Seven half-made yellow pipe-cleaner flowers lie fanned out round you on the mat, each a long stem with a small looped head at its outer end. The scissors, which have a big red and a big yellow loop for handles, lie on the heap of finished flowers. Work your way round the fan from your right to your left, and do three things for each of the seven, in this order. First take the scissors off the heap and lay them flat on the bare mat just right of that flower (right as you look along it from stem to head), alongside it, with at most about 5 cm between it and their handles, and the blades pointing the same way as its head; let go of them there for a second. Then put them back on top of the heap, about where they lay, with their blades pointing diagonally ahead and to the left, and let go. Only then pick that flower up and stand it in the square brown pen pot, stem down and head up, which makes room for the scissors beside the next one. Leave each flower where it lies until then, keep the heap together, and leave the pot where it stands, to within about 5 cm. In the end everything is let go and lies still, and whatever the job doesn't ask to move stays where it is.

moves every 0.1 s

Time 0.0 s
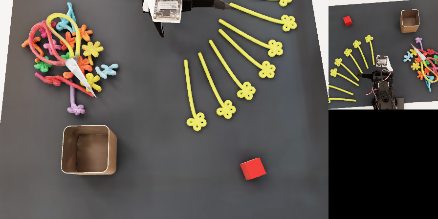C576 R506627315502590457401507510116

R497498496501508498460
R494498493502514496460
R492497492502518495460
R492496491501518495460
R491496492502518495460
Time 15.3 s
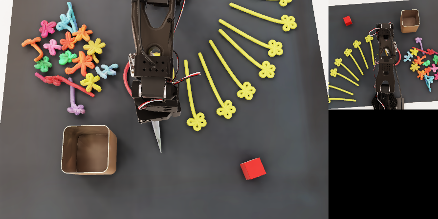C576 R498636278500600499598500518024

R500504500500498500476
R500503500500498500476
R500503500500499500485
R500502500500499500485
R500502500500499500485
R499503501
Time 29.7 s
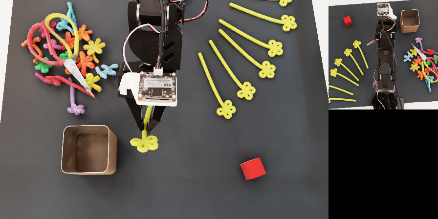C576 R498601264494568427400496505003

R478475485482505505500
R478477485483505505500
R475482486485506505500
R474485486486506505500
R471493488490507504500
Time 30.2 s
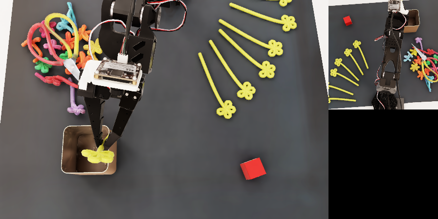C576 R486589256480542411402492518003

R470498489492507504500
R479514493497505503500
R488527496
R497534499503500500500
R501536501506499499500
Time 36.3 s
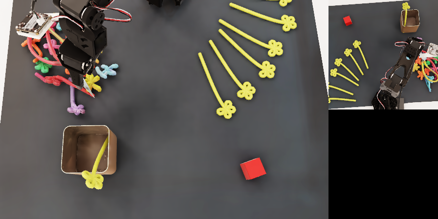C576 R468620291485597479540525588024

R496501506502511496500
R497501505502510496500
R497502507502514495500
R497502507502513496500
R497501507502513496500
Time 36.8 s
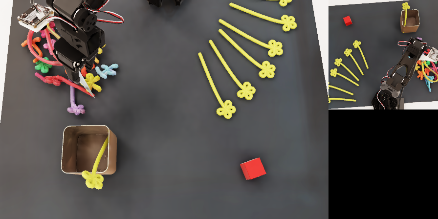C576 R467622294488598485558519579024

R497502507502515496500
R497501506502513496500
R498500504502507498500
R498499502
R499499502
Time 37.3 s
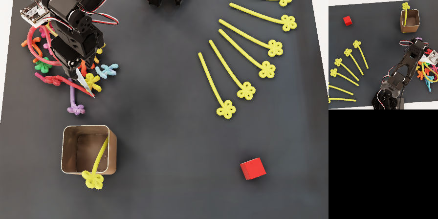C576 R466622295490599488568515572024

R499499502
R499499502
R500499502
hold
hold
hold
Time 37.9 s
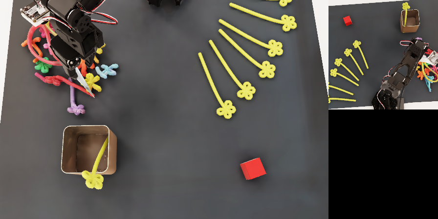C576 R466622296491599489569514571024

hold
hold
R493505504503503498500
R487511508506506494500
R487514509507507494500
R491512506504504496500
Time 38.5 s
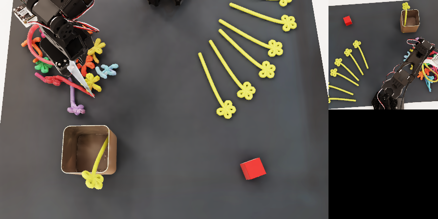C576 R462626298496600497576505565024

R493511505504503496500
R495509504503503497500
R497508502
R499507500
R500508500
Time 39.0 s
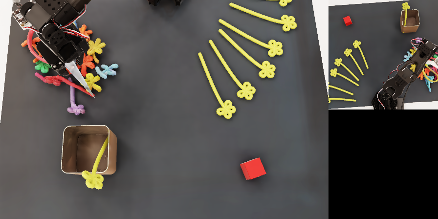C576 R460630299499600500578501562024

R499509499
R498506499
R498501498
R498500498500499500476
R499500499500499500476
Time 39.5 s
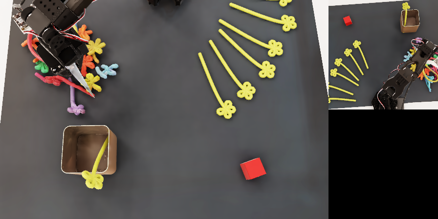C576 R459631299499600500578501562016

R500501500501500499485
R500501500500499499485
R500501500500499500485
hold
hold
R500491499
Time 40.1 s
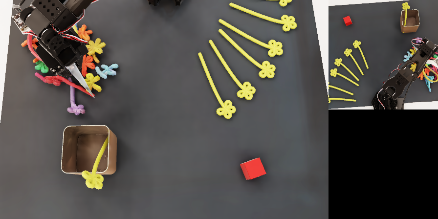C576 R459631299501600501578499562016

R500482499499499501490
R505476495498499502490
R508471490496500504490
R518482486497501503490
R527494483498503501490
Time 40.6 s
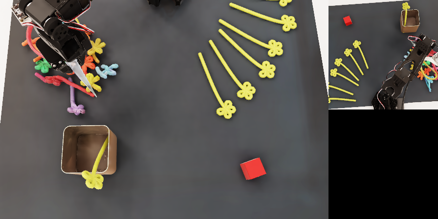C576 R462623297498600499579502561016

R530498482499503501490
R529500483499504501490
R528498482498504501490
R529498482498503501490
R529498483498503501490
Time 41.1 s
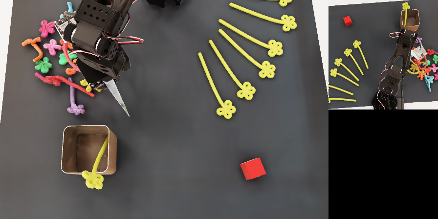C576 R480623289499600500585501552016

R530499484498504500490
R531500485499504500490
R532500485499503500490
R532502486498503500490
R532503489499503500490
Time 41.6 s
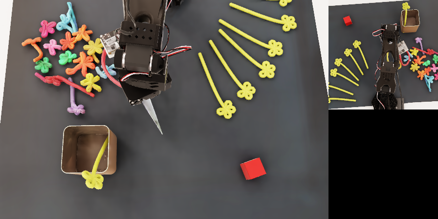C576 R495625283499600499590501544016

R531505489500503500490
R531507488499504500490
R529510491500503500490
R524511493501502500490
R518508495
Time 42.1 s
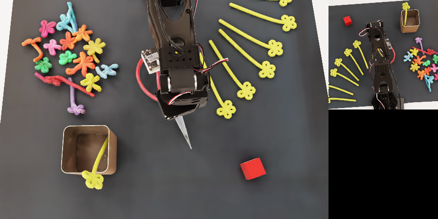C576 R508630278500600500593500537016

R511510498501500500490
R505511499
R504510498
R504507498
R504507499500500500490
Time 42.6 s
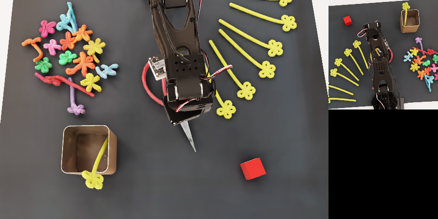C576 R510634277500600501593500537016

R503506499
R503507500
R503507499
R503505500
R503503499
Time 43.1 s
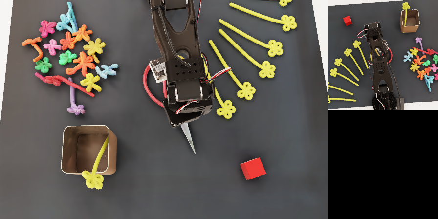C576 R510636277500600500593500536016

R503502499
R503501499
R503501499
R503502500
R503501500
hold
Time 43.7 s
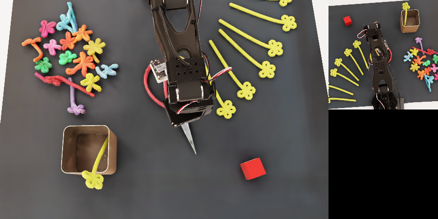C576 R511636277500600499593500536016

hold
hold
R500500500501499500514
R500500500501499500510
R501496501501499500507
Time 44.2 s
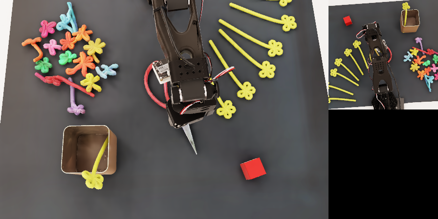C576 R512636276500600498593500537024

R499489502
R500484501500498500500
R501481499498497500500
R501486499
R500492499
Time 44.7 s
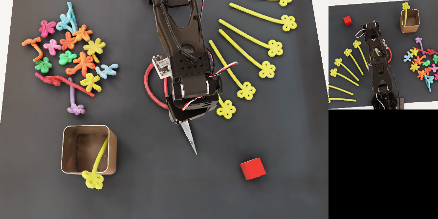C576 R512633278500600501593500538024

R499495499
R499495499
R499496500
R499496500
R499497500
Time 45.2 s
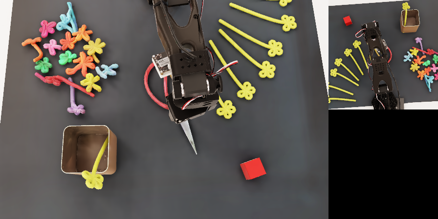C576 R512632278500600500593500538024

R500498499
hold
hold
hold
R498505500501503500500
R497509499501505500500
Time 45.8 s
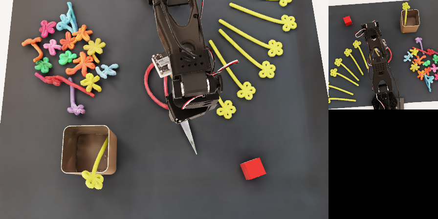C576 R512632278500600501592500538024

R497510498500505500500
R497508498500504500500
R497507497500504500500
R498508498499503500500
R498508499
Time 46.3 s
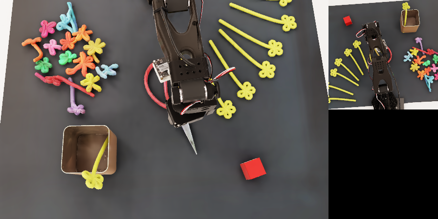C576 R512636277500600501593500536024

R498508499
R498505499
R497503500500503500476
R498503500500503500476
R499503500500502500485
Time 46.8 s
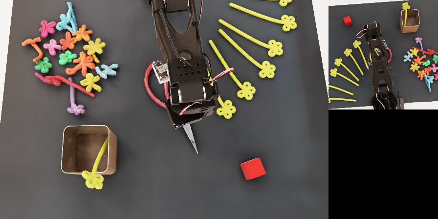C576 R511636276500600499594500535016

R499503500501502500485
R499503500500502500485
R499503501
R499502500
R499502500
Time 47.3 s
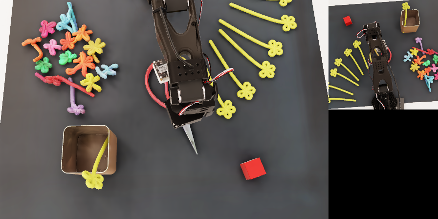C576 R511636276500600499594500534016

hold
R500492500499499500490
R501483500498499500490
R498472500497498500490
R494464500495497500490
R483470503495496500490
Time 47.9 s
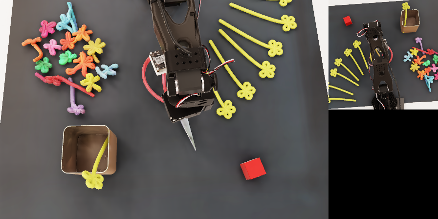C576 R509629277500600497594501535016

R474479508497495501490
R470486511499495501490
R471487510498495501490
R471489509498495501490
R470490510498495501490
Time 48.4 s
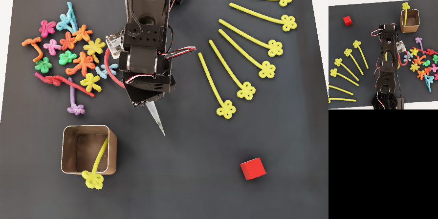C576 R493624283499600499591501542016

R470492511498495501490
R470492511497495501490
R470492512498495501490
R470492513498495501490
R472492515498495501490
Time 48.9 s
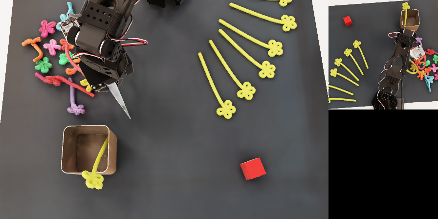C576 R477623289499600499587502550016

R472492515498495502490
R471493515499495501490
R471492515499495501490
R474496515500496500490
R478498512500497500490
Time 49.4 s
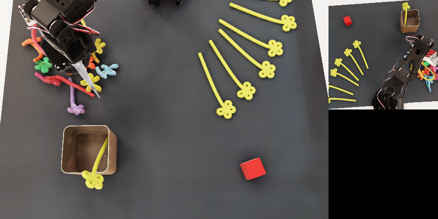C576 R463624298500600500583500556016

R485498508
R492502503499498501490
R498506501500498500490
R499507500
R499506500
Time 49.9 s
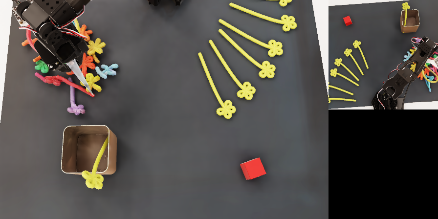C576 R460627299501600501582499557016

R498503499499498501490
R498499499
R498499499
R498501498
R499502499
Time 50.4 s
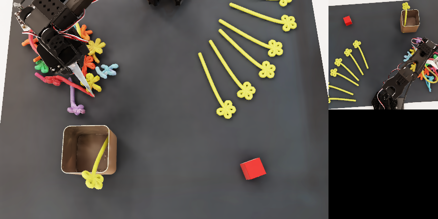C576 R460631299501600502582498558016

R499500499
R499497498
R500497498
R499496499
R499496498
R499496498
R499496498
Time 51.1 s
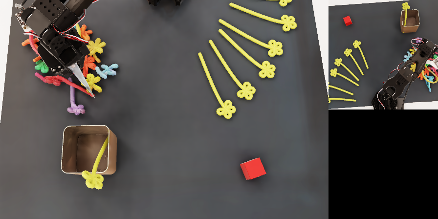C576 R460632299501600501582499558016

R500497498
R500497499
R499498499
R499498499
hold
hold
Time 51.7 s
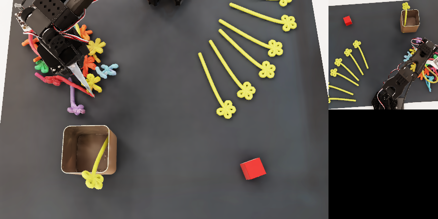C576 R460631299500600501581499558016

R501500500501500499514
R501500500501500499509
R501492500500500500507
R500482499
R506480496499493501493
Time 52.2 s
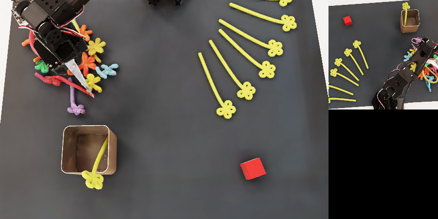C576 R460626299499600500580501559023

R512482494499487501493
R518491493500483501495
R519499494500481501500
R519503496500481500500
R519503496500481501500
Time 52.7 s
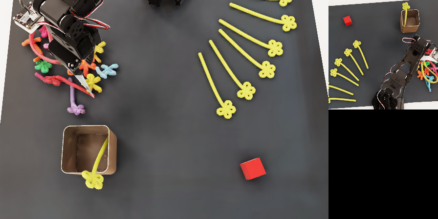C576 R468622296497600497558504581018

R519503496499481501500
R518502496499481501500
R517502496500481501500
R517503496500480501500
R517502496499481501500
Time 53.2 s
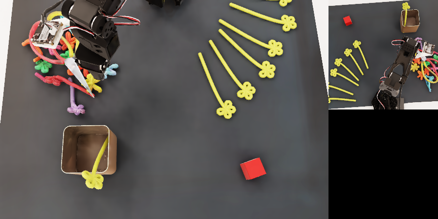C576 R477623295496600495526506596018

R516502496499481501500
R516502496499481501500
R516502496499481501500
R516502497499480501500
R516502497500481501500
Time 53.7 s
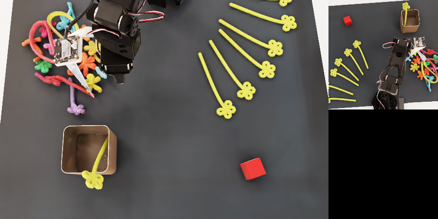C576 R485624293495599491490508599018

R516501497500481501500
R516501497499481502500
R515502498499481502500
R515502498499481502500
R515502498499481502500
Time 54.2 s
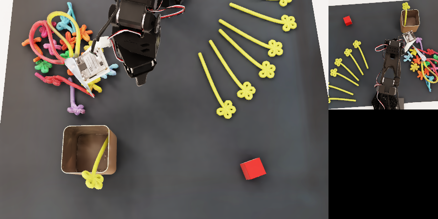C576 R492624292496599487456510589018

R516501498499481502500
R515501499499481502500
R515501500499481502500
R515502500499481502500
R515502500499481502500
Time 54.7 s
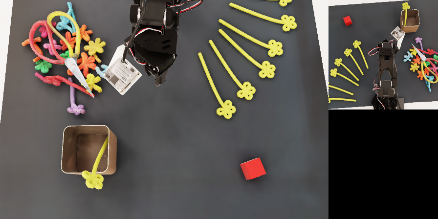C576 R500624292497599484428509568018

R515502501499481502500
R515502501499481502500
R514502502499481502500
R514502502499481502500
R514503502499482502500
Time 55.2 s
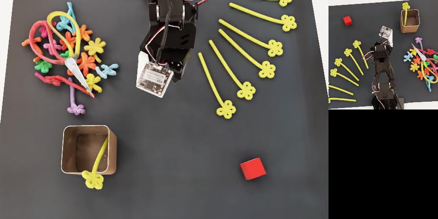C576 R507625293500598481408507539018

R515503502499481502500
R515503503499481502500
R514503502498481502500
R514504503498481502500
R514504503498481502500
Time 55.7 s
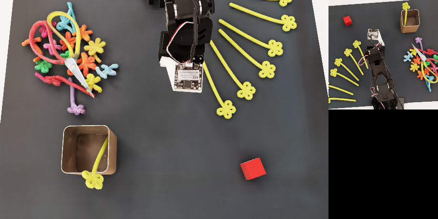C576 R514626295503597477400504505018

R508503502500489501500
R507502502500491501500
R509503502499488501500
R509503502499488501500
R505502501500493501500
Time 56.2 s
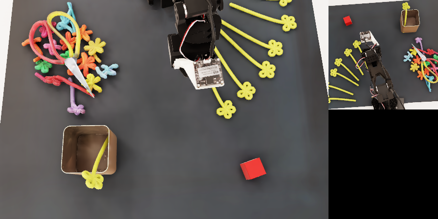C576 R518627296505597476401502486018

R505502502499493501500
R507502502499491501500
R508503503499490501500
R508503502499491501500
R505502502500495501500
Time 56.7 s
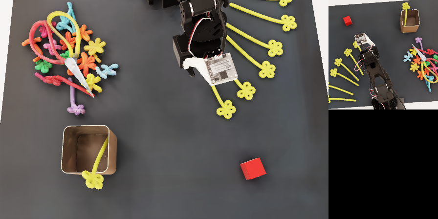C576 R521628297507597475404500472018

R502501500
hold
hold
R506504495505497502500
R512507490510495503500
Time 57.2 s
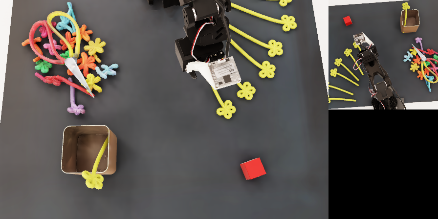C576 R522630296506598480405499469018

R517508486513494504500
R519510485515494506500
R516514489512495504500
R512516492508496503500
R506516498505498502500
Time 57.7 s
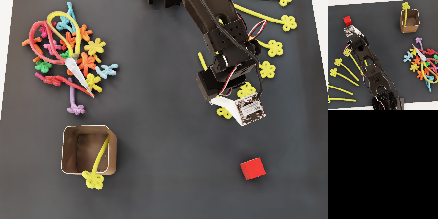C576 R529636290499600499408499462018

R502514500
R500509501501500501488
R500505502502500501488
R499505503502500501493
R499504502
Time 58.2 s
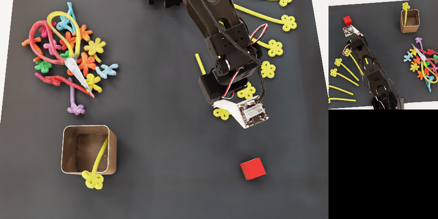C576 R531637289501600497408499461004

R499504502
R499504502
R500503502
R499496502
R499489502
R498480498497501499500
R497472494492502497500
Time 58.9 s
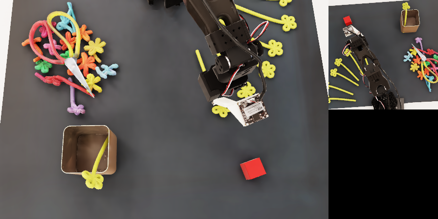C576 R530633289501600497408499461003

R496471492489503496500
R493476493489505496500
R495485495493503497500
R498493497497501499500
R500496498
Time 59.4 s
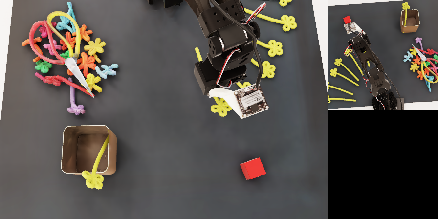C576 R528627288504599488407499464003

R500495498
R499495498
R500495497
R500497499
R500498500
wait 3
R497495495496502499500
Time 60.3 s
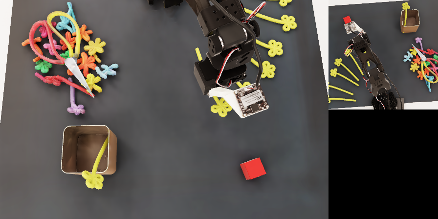C576 R528626288505599486406499465003

R494491489493503497500
R489487483489505497500
R487483480486506496500
R485481479485507496500
R484481479485507497500
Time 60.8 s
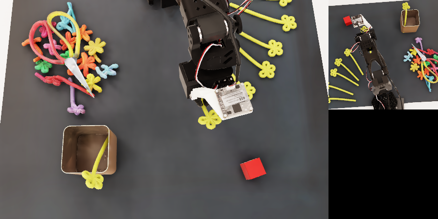C576 R522619279508594467403499475003

R482481479484507498500
R481480479484507498500
R480481481484507499500
R479480481484506500500
R478481483485506500500
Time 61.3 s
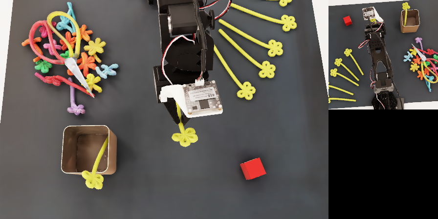C576 R512609269505581442401497488003

R478481483485507500500
R477481484485507501500
R476481484485507502500
R475481486486507502500
R475482487486507503500
